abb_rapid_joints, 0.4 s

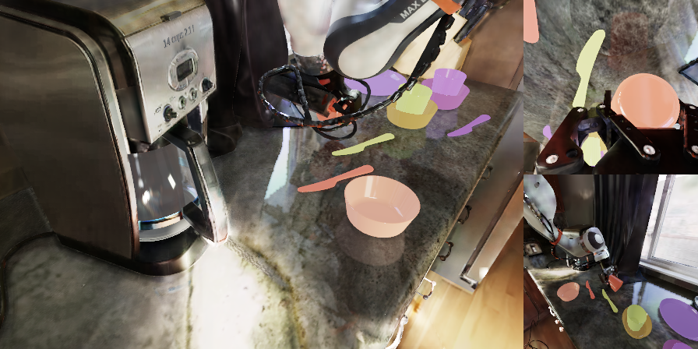R joints 4 20 -4 -114 -37 128 118, 598 -92 59, -1 -49 -87, 100 -4 1, 66. Camera 256 542 424, 52 -60 -60, -75 -67 1
MoveAbsJ [3.9,20.3,-3.6,-113.9,-37.2,128.0,117.5], vmax, fine, tool0;
g_MoveTo 66.5;

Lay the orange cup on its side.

MoveAbsJ [10.9,29.9,-6.7,-106.0,-49.3,120.3,127.0], vmax, fine, tool0;
g_MoveTo 26.3;
